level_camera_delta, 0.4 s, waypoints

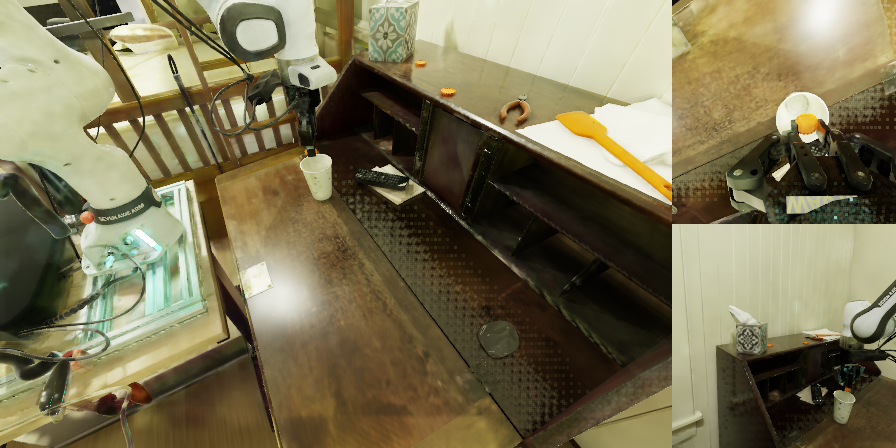R -94 370 633, 0 100 -1, 4 1 100, 31. Camera 526, -6 72 69, 100 8 0

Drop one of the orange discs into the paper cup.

R505545505500500500470
